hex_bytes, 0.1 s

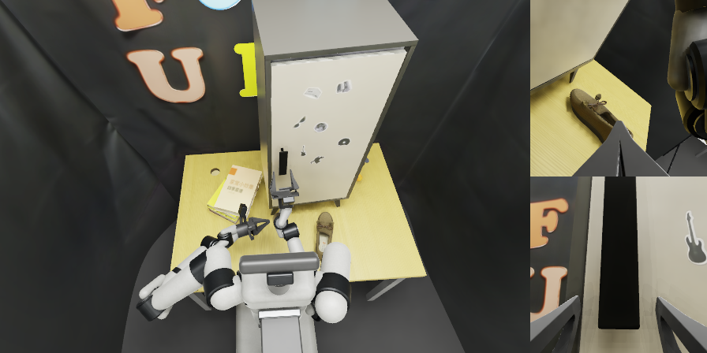R 43 899 621, -10 -67 73, 99 0 13, 62. L -20 1103 512, 94 6 34, 31 -56 -76, 0. Camera 1364, -2 83 56, 100 3 0

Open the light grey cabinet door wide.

800800800800800800551800800800800800800FFF
